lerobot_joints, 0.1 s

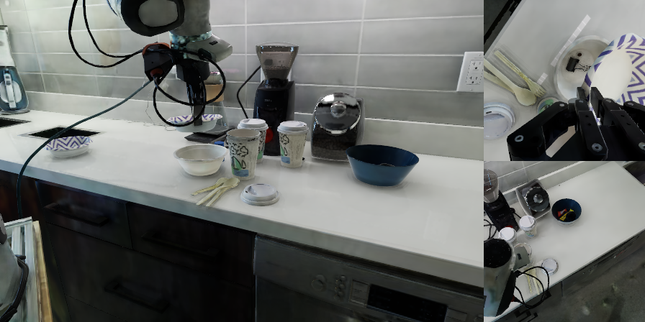R joints 24 -11 -11 -147 22 147 14, 470 139 165, 16 29 -94, 30 90 33, 10. Camera 131 -566 338, 52 78 -35, 83 -56 -1
{"j1.pos": 23.7, "j2.pos": -11.2, "j3.pos": -11.4, "j4.pos": -146.7, "j5.pos": 22.2, "j6.pos": 146.9, "j7.pos": 14.4, "grip.pos": 12}

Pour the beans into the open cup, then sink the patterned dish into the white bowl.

{"j1.pos": 23.8, "j2.pos": -10.0, "j3.pos": -11.7, "j4.pos": -146.6, "j5.pos": 23.1, "j6.pos": 147.6, "j7.pos": 13.3, "grip.pos": 0}
